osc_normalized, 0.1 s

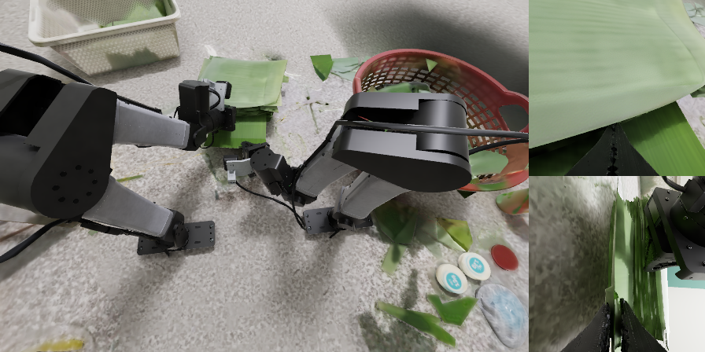R 246 23 74, 86 40 -32, 36 -3 93, 9. L 365 50 87, 67 -51 -53, -45 -86 26, 0. Camera -64 24 561, 38 -9 -92, -12 -99 5

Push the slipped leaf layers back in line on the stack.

[-0.034, 0.022, -0.014, -0.004, 0.013, 0.044, 1.00, 0.019, 0.002, 0.021, 0.003, -0.025, 0.009, 1.00]
